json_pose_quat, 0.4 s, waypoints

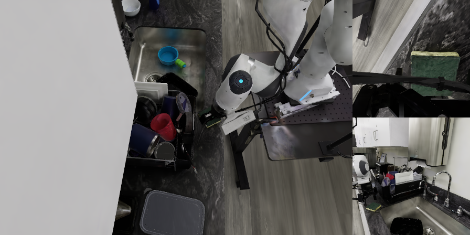R 409 129 37, 7 -17 -98, 91 40 -1, 87. Camera 598 572 926, -3 -46 -89, -100 7 0
{"arm": {"position": [0.409, 0.129, 0.037], "rotation": [0.074, 0.544, 0.834, -0.053], "gripper": 0.087}}

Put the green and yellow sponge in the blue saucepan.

{"arm": {"position": [0.412, 0.129, 0.011], "rotation": [0.071, 0.545, 0.834, -0.047]}}
